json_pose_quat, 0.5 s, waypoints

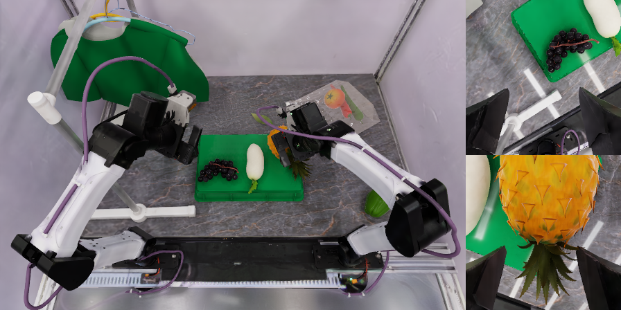R 283 -152 142, 46 22 -86, 44 -90 0, 83. L 234 168 284, 57 -36 -73, -52 -86 2, 84. Camera -178 10 942, 50 3 -87, 1 -100 -3
{"right": {"position": [0.283, -0.152, 0.142], "rotation": [0.058, -0.939, -0.218, -0.260], "gripper": 0.083}, "left": {"position": [0.234, 0.168, 0.284], "rotation": [0.105, 0.898, -0.247, 0.349], "gripper": 0.084}}

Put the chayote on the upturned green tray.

{"right": {"position": [0.217, -0.247, 0.191], "rotation": [0.012, -0.965, -0.043, -0.257], "gripper": 0.084}}
